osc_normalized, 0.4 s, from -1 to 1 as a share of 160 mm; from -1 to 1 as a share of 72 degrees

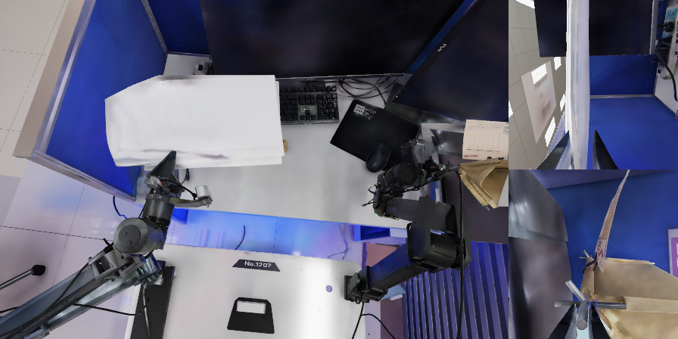R 350 -523 160, 32 -95 0, -10 -3 99, 8. L 259 200 337, 99 -10 -1, -1 2 -100, 19. Camera 71 13 906, 30 1 -96, 8 -100 1

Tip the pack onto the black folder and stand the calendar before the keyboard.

[-0.002, 0.002, -0.076, -0.056, 0.265, -0.001, 1.00, 0.000, 0.000, 0.000, 0.000, 0.000, 0.000, 0.99]
